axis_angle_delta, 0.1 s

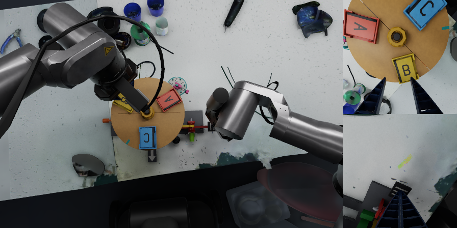R 317 -210 60, -1 1 -100, -90 -43 0, 0. L 434 56 197, -11 -10 -99, -66 75 -1, 47. Camera 241 -57 859, 17 -2 -99, -11 -99 0

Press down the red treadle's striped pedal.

right position: 0.2 0.3 1.6; rotation: 0.17 -0.92 0.34 0.3
left position: 0.0 0.0 0.0; gripper: 4.6
